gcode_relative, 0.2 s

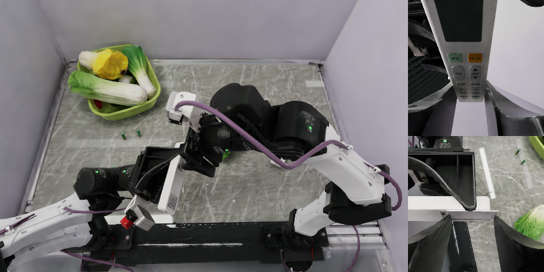R 94 27 420, 19 79 -58, 98 -22 2, 59. L 86 46 401, -15 -86 49, -9 -49 -87, 35. Camera -186 11 961, 51 -3 -86, -2 -100 3

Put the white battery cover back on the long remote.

T1 G91 G1 X-0.8 Y-1.1 Z-2.7 A0.0 B0.0 C0.0 S54.8
T2 G91 G1 X0.0 Y0.0 Z0.0 A0.0 B0.0 C0.0 S0.0
